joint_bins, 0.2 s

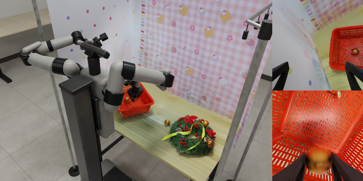R joints -66 31 -83 -118 49 66 -8, 317 16 131, 8 16 -98, 100 -6 7, 38. L joints -136 109 -103 -142 83 54 7, 274 255 446, 80 3 -60, -29 -86 -43, 89. Camera -653 -834 1085, 63 54 -56, 65 -76 0

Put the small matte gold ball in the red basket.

130 111 125 145 122 130 121 95 128 128 128 128 128 128 128 253
